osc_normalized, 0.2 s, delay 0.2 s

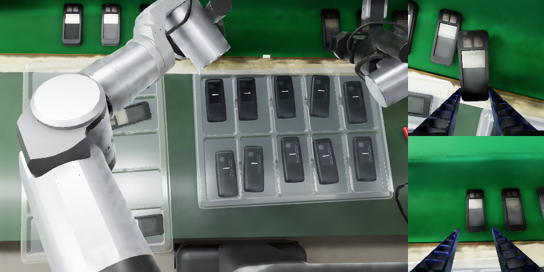R 533 -190 69, 67 1 -75, 0 -100 0, 56. L 513 202 53, 36 8 -93, 26 -97 2, 47. Camera 144 196 862, 18 -6 -98, -1 -100 6

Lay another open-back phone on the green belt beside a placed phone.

[0.000, 0.000, 0.000, 0.000, 0.000, 0.000, -0.08, 0.030, -0.011, -0.028, 0.010, -0.007, -0.103, 0.18]
